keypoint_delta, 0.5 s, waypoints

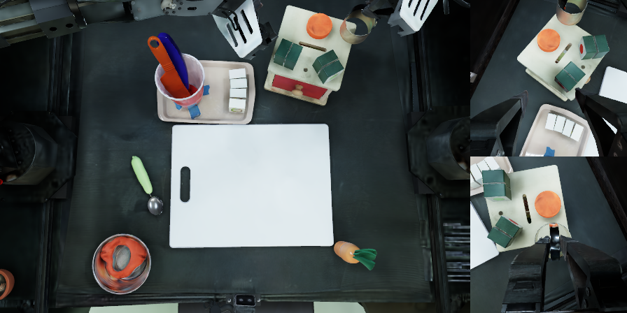R 232 492 327, -44 87 22, 43 -1 90, 11. L 51 495 301, 63 73 26, 39 0 -92, 56. Camera 713, 0 99 14, 100 0 0

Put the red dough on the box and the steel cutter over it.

R495497500503499513494499493 L497500498503499495500499503
